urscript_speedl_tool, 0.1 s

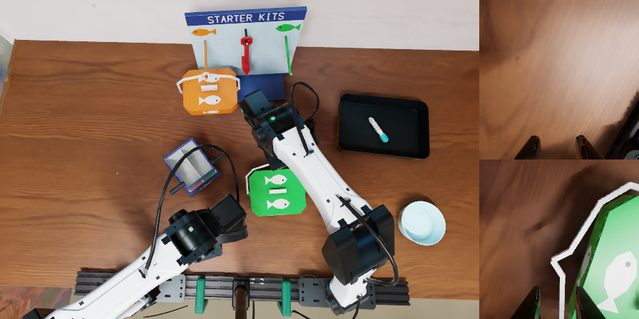R 99 743 205, 18 98 7, 33 0 -94, 18. L -85 745 -4, -2 100 1, 26 1 -97, 20. Camera 874, 0 97 25, 100 0 0

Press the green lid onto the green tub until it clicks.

speedl(in_tool([-0.099, 0.010, -0.002, 0.00, 0.00, 0.00]), a=5) # right
rq_move(210) # right
speedl(in_tool([-0.166, -0.003, -0.011, 0.01, -0.09, -0.24]), a=5) # left
rq_move(202) # left
